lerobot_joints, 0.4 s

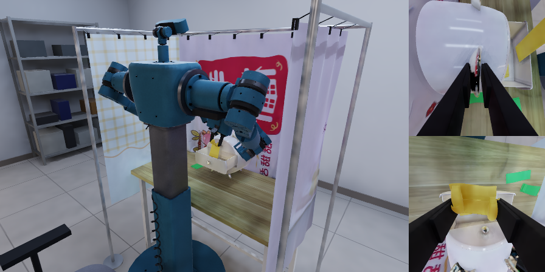R joints 145 -106 32 102 60 -120 97, 302 -39 264, -7 20 -98, 2 98 20, 49. L joints 34 94 -49 -87 -58 100 25, 462 73 266, 0 -53 -85, -100 -1 1, 12. Camera -692 -782 750, 72 60 -34, 64 -77 0
{"right_j1.pos": 145.3, "right_j2.pos": -105.6, "right_j3.pos": 32.3, "right_j4.pos": 102.3, "right_j5.pos": 59.5, "right_j6.pos": -120.4, "right_j7.pos": 96.7, "right_grip.pos": 69, "left_j1.pos": 34.2, "left_j2.pos": 93.8, "left_j3.pos": -48.9, "left_j4.pos": -86.8, "left_j5.pos": -58.1, "left_j6.pos": 100.1, "left_j7.pos": 25.1, "left_grip.pos": 17}

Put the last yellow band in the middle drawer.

{"right_j1.pos": 148.5, "right_j2.pos": -108.7, "right_j3.pos": 25.9, "right_j4.pos": 96.4, "right_j5.pos": 61.2, "right_j6.pos": -118.2, "right_j7.pos": 98.7, "right_grip.pos": 61, "left_j1.pos": 34.2, "left_j2.pos": 93.6, "left_j3.pos": -49.1, "left_j4.pos": -86.7, "left_j5.pos": -58.1, "left_j6.pos": 100.1, "left_j7.pos": 25.1, "left_grip.pos": 10}
